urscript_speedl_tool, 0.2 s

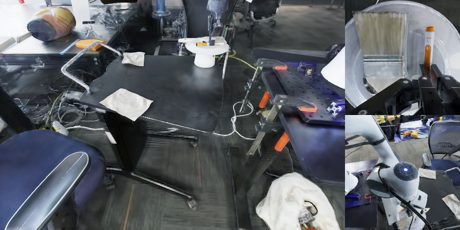R 162 265 707, 0 100 0, 5 0 -100, 9. Camera 377, 0 70 72, 100 1 0

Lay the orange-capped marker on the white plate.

speedl(in_tool([0.001, 0.000, -0.003, 0.01, 0.00, -0.01]), a=5)
rq_move(190)
